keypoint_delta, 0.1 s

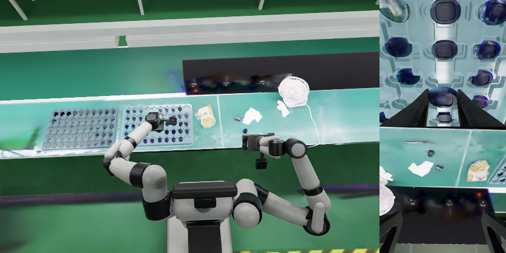R 267 957 424, -3 83 55, -100 1 -6, 89. L -205 1228 615, 0 100 0, 3 0 -100, 31. Camera 1280, -2 89 46, 100 2 0

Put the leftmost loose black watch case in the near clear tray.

L501505500501500512501500491
